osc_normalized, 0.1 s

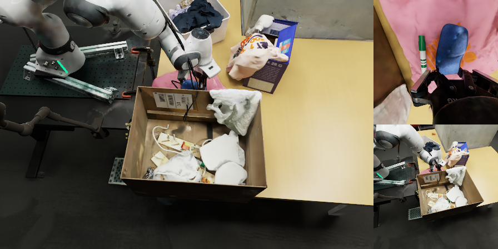R 629 -4 30, 9 -2 -100, 3 100 -1, 57. Camera 621 -731 1046, -5 46 -89, 99 10 0

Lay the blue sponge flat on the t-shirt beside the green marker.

[-0.002, -0.003, 0.002, 0.000, 0.000, 0.000, 0.61]
